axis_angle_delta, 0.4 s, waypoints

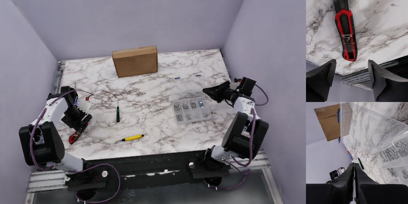R 347 -339 160, 75 48 -47, -41 -23 -88, 0. L 236 362 73, -3 0 -100, -59 -80 1, 59. Camera -129 -25 949, 48 -3 -88, -9 -100 -2

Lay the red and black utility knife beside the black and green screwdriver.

left position: 0.3 0.6 -0.4; rotation: 0.00 -0.24 -0.97 2.1; gripper: 5.9
